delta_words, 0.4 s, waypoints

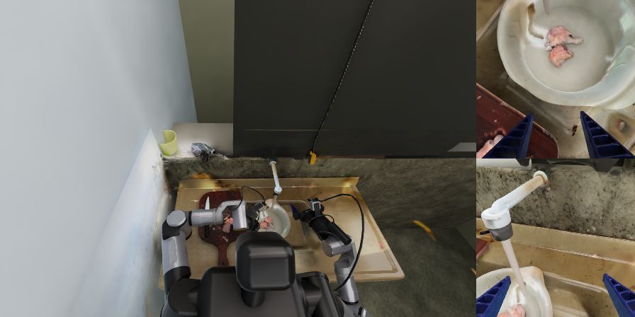R 366 909 526, -29 29 91, 95 -1 31, 103. L 115 1030 460, 34 89 29, 65 0 -76, 55. Camera 1216, 2 73 68, 100 -3 0

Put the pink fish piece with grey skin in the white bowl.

L left 165 up 15 near 17 tipnear 8 ccw 3 tipleft 9 open 13
